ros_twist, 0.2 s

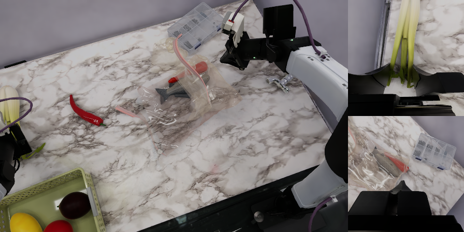R 472 -285 134, 59 56 -58, 71 -71 4, 0. L 461 443 43, 75 25 -61, 12 -96 -25, 63. Camera 143 -10 743, 31 -10 -95, -33 -94 -1

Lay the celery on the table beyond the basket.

right_twist: {linear: {x: 0.000, y: 0.000, z: 0.000}, angular: {x: 0.00, y: 0.00, z: 0.00}}
right_gripper: {position: 0.000}
left_twist: {linear: {x: 0.000, y: 0.000, z: 0.000}, angular: {x: 0.00, y: 0.00, z: 0.00}}
left_gripper: {position: 0.024}
